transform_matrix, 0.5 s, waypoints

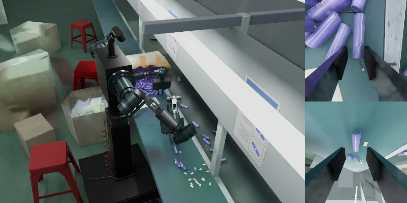R 281 -368 57, -10 -62 -77, 99 -16 0, 37. L 453 269 22, 4 25 -97, 98 -18 -1, 28. Camera -340 -1516 1269, 31 77 -56, 93 -37 0
right matrix: 0.122 0.987 -0.103 0.281 0.765 -0.160 -0.624 -0.368 -0.633 -0.003 -0.774 0.057; gripper: 0.037
left matrix: 0.179 0.983 0.037 0.453 0.950 -0.182 0.253 0.269 0.255 -0.010 -0.967 0.022; gripper: 0.028

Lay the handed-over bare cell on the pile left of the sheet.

right matrix: 0.142 0.983 -0.120 0.282 0.761 -0.186 -0.621 -0.367 -0.633 -0.003 -0.774 0.039; gripper: 0.038
left matrix: 0.176 0.984 0.040 0.453 0.950 -0.181 0.253 0.270 0.256 -0.007 -0.967 0.046
